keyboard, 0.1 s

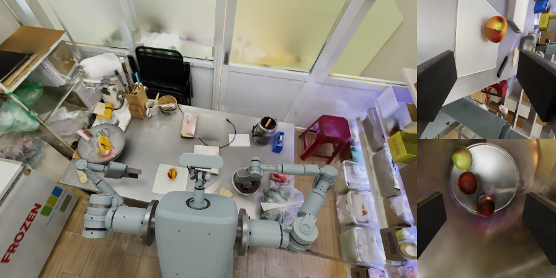R 259 1300 454, 1 100 -6, 99 0 13, 77. L -411 1238 492, 84 54 7, 54 -84 6, 59. Camera 1371, 1 86 52, 100 -2 0

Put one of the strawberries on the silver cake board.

R> x7
